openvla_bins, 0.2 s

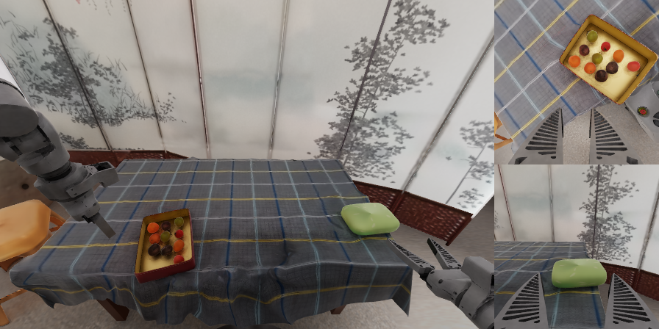R 503 241 616, -2 -34 94, 100 0 2, 119. L -423 188 595, -6 72 69, 78 47 -42, 51. Base. Camera 675, 2 -82 -57

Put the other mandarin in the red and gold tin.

done
